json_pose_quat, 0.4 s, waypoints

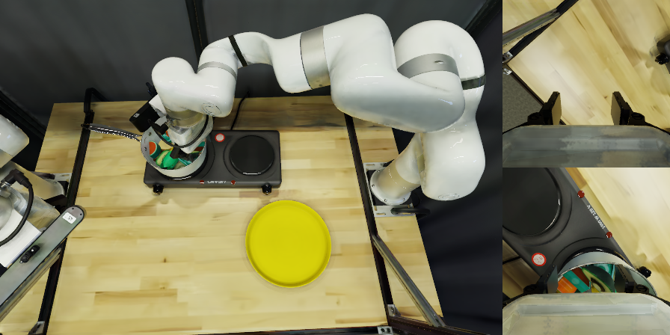R 77 41 178, 0 0 -100, -77 64 0, 71. L -171 308 285, 0 0 -100, 80 -60 0, 59. Camera -299 -82 886, 40 -2 -91, -4 -100 1
{"right": {"position": [0.077, 0.041, 0.178], "rotation": [0.001, 0.426, -0.905, 0.001], "gripper": 0.071}, "left": {"position": [-0.171, 0.308, 0.285], "rotation": [0.001, 0.895, 0.446, 0.001], "gripper": 0.059}}

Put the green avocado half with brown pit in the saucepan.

{"right": {"position": [0.075, -0.061, 0.217], "rotation": [0.001, 0.560, -0.828, 0.002]}, "left": {"rotation": [0.001, 0.895, 0.447, 0.001], "gripper": 0.060}}
